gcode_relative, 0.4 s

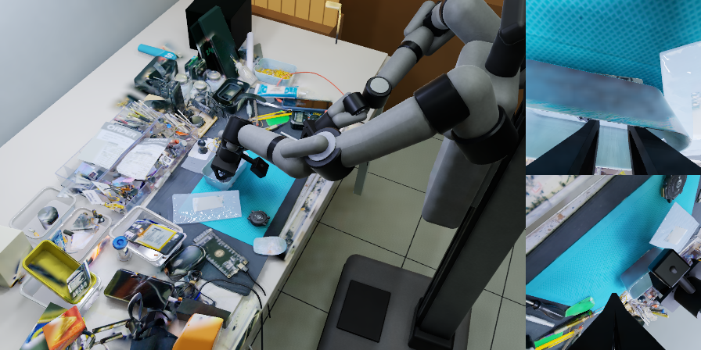R 369 -8 102, 54 31 -79, 40 72 56, 0. L 562 81 24, 30 0 -95, -11 99 -4, 26. Camera 117 905 1068, 24 -62 -75, -93 -37 1

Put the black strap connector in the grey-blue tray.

T2 G91 G1 X-0.2 Y-0.3 Z0.4 A0.0 B0.0 C-0.1 S40.7
